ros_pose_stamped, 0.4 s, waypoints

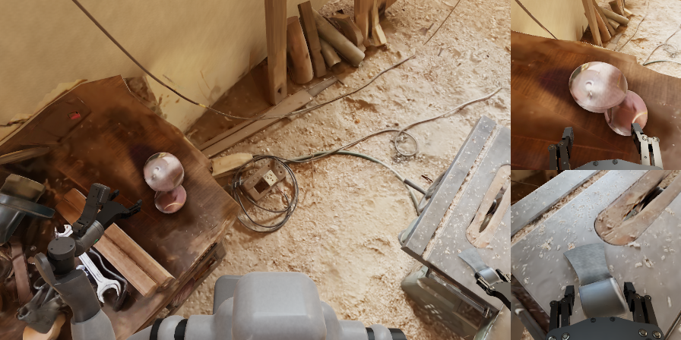R 200 -699 42, 77 15 -62, 19 -98 0, 62. L 361 438 187, 76 -30 -58, -35 -93 3, 72. Camera 69 53 1215, 36 1 -93, 4 -100 1
right_pose: {position: {x: 0.2004, y: -0.6989, z: 0.0419}, orientation: {x: -0.896, y: -0.087, z: -0.433, w: 0.044}}
right_gripper: {position: 0.0620}
left_pose: {position: {x: 0.3609, y: 0.4379, z: 0.1873}, orientation: {x: 0.874, y: -0.154, z: 0.451, w: 0.094}}
left_gripper: {position: 0.0724}

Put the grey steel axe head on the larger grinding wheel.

right_pose: {position: {x: 0.2015, y: -0.6988, z: 0.0442}, orientation: {x: -0.896, y: -0.098, z: -0.431, w: 0.048}}
